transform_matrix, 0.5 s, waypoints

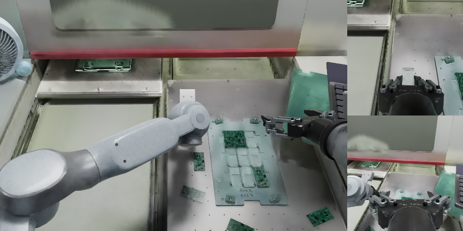R 538 -201 359, 81 14 -57, 16 -99 -3, 101. L 700 7 70, 50 0 -86, 0 -100 0, 33. Camera 115 50 857, 65 -1 -76, -2 -100 0
right matrix: 0.571 0.156 0.806 0.538 0.066 -0.987 0.144 -0.201 0.818 -0.029 -0.574 0.359; gripper: 0.101
left matrix: 0.864 -0.002 0.503 0.700 -0.003 -1.000 0.002 0.007 0.503 -0.003 -0.864 0.070; gripper: 0.033

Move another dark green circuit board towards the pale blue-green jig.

right matrix: 0.623 0.232 0.747 0.539 0.123 -0.972 0.199 -0.202 0.772 -0.032 -0.634 0.352
left matrix: 0.861 0.001 0.508 0.702 0.001 -1.000 0.001 0.007 0.508 0.000 -0.861 0.071; gripper: 0.045
